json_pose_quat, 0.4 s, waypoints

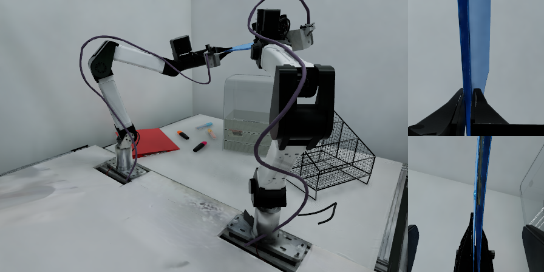R 295 -113 475, 96 26 9, 15 -23 -96, 83. L 385 85 439, 62 -75 24, 12 -21 -97, 3. Camera -548 -538 516, 72 58 -37, 63 -78 0
{"right": {"position": [0.295, -0.113, 0.475], "rotation": [0.521, -0.587, 0.336, -0.521], "gripper": 0.083}, "left": {"position": [0.385, 0.085, 0.439], "rotation": [0.251, -0.220, 0.577, -0.746], "gripper": 0.003}}

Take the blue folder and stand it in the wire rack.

{"right": {"gripper": 0.084}, "left": {"position": [0.386, 0.085, 0.440], "rotation": [0.260, -0.223, 0.571, -0.746], "gripper": 0.000}}
